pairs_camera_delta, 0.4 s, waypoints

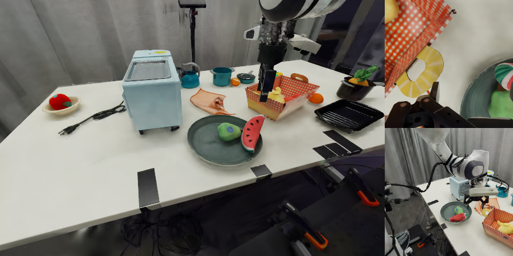R 238 -110 540, 5 81 59, -25 58 -78, 88. Camera 387, -3 -79 -62

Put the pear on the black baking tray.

position x=-126 y=+59 z=-34 rotation rx=+0.8 ry=-9.1 rz=-8.5 grip=-1
